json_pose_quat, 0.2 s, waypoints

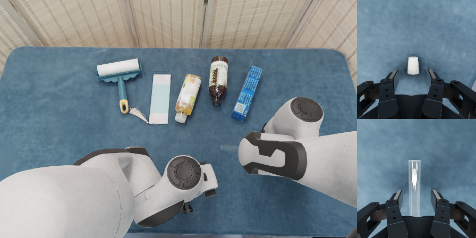R 467 -277 33, 0 -1 -100, -100 7 0, 46. L 321 -10 28, 0 1 -100, -95 -31 0, 46. Camera 222 -7 858, 39 2 -92, 4 -100 0
{"right": {"position": [0.467, -0.277, 0.033], "rotation": [0.003, 0.682, -0.732, 0.002], "gripper": 0.046}, "left": {"position": [0.321, -0.010, 0.028], "rotation": [0.004, -0.808, 0.589, 0.003], "gripper": 0.046}}

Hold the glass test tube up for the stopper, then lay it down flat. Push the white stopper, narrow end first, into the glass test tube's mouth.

{"right": {"position": [0.471, -0.273, 0.024], "rotation": [0.002, 0.682, -0.731, 0.001]}, "left": {"position": [0.322, -0.014, 0.023], "rotation": [0.000, -0.809, 0.588, 0.003]}}
